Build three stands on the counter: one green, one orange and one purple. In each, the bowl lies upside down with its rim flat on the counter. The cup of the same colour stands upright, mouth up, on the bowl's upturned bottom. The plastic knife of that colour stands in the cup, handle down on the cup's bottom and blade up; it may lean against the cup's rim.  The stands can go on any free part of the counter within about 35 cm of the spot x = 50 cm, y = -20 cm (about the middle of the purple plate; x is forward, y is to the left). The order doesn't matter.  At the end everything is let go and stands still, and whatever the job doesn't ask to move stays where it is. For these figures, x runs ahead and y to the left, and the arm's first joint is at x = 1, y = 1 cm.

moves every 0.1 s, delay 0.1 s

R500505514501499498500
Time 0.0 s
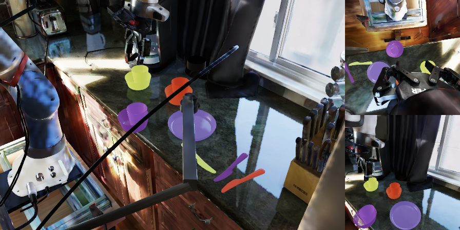C537 R466628500476597495449492585088e388538432

R499509529501498497500
R498513538501498496500
R497518545501498496500
R497521547502499496500
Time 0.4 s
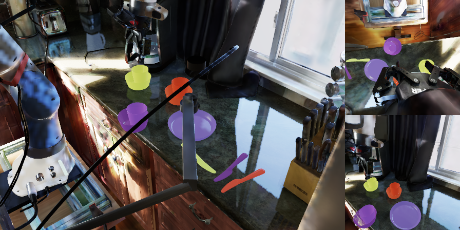C537 R466630507480598495446493584088e389538434

R499521545502499496500
R499523544502500496500
R499525543502500496500
R499524542502500497500
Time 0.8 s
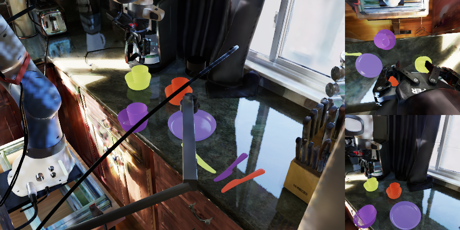C537 R465637519486599496443495582088e394537439

R499526541502499496500
R500528541502499496500
R501527540502499496500
R501529539501499496500
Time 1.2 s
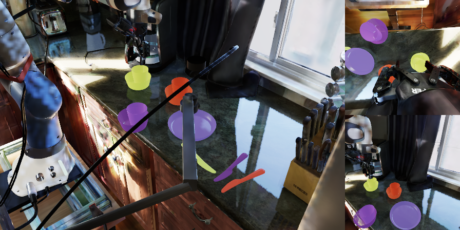C537 R464645531490599498441495580088e398537445

R502530538501499495500
R503528535500499495500
R503521526500499496500
R504518522499499496500
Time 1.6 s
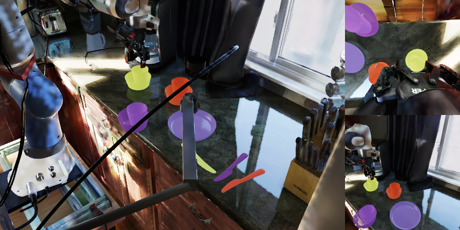C537 R464654541494600500439496579088e404538451

R505515519500500496500
R505513518500500497500
R503512516500500497500
R503510514
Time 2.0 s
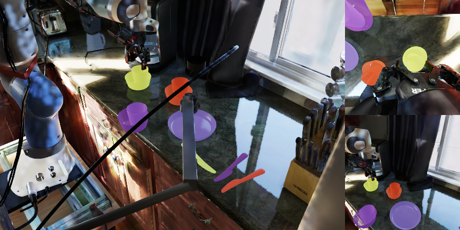C537 R464659546496600500438497578088e407539456

R503509512
R503508511499500497500
R503507510
R503507510
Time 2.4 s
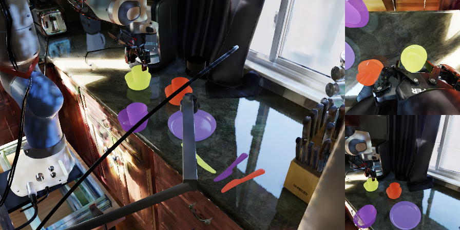C537 R464661548497600500437498578088e409540458

R502506510
R503504508
R503502506
R503500504
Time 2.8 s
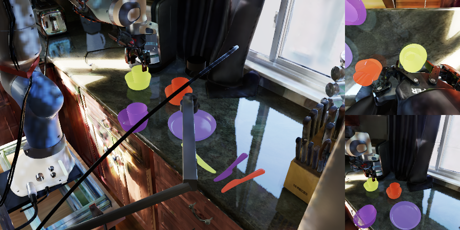C537 R464663550498600500437499577088e410541460

R503499503
R502499503
R502500502
hold
